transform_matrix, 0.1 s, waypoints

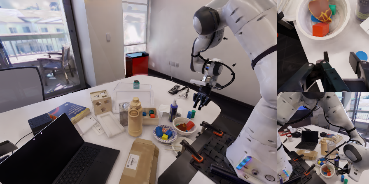R 335 -294 132, -2 51 -86, 90 -36 -24, 41. Camera 44 530 667, 65 -60 -48, -67 -74 1
matrix: 0.438 0.899 -0.025 0.335 0.778 -0.364 0.512 -0.294 0.452 -0.244 -0.858 0.132; gripper: 0.041

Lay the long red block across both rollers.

matrix: 0.524 0.852 0.004 0.318 0.824 -0.508 0.251 -0.228 0.216 -0.128 -0.968 0.145; gripper: 0.042
